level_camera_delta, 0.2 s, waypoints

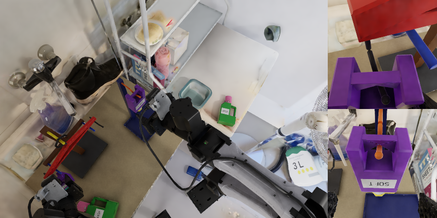R -51 623 269, -70 42 58, 64 -1 77, 82. L -356 768 50, -54 50 68, 79 0 62, 57. Camera 987, 0 92 39, 100 0 0

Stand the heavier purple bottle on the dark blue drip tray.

R500500501500499501501 L514500496500501499459
